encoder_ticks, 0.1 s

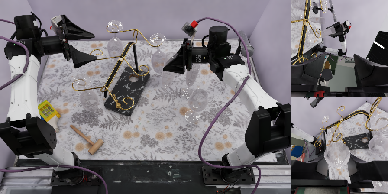R joints 13 88 74 -8 -64 8, 339 -67 302, 19 96 -18, 85 -26 -46, 49. L joints 11 90 99 -52 76 -51, 325 191 417, 35 -92 -16, 9 -14 99, 91. Camera -190 3 940, 52 2 -85, 0 -100 -2
2194,3050,2887,1954,1320,2143,49,2171,3068,3175,1462,2916,1464,91

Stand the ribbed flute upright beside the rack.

2213,3012,2780,2022,1379,2020,43,2225,3027,3128,1328,2938,1496,92
